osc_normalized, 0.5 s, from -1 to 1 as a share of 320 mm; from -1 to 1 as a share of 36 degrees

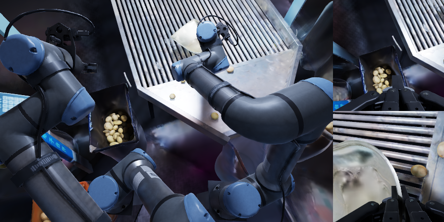R 711 -171 165, 46 -22 -86, -78 -57 -27, 7. L 376 306 437, 50 1 -87, 1 -100 -1, 1. Camera -17 18 1014, 40 2 -92, 4 -100 0

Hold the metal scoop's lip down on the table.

[0.041, -0.098, -0.018, -0.038, 0.094, 0.132, 1.00, 0.000, 0.000, 0.000, 0.000, 0.000, 0.000, 1.00]
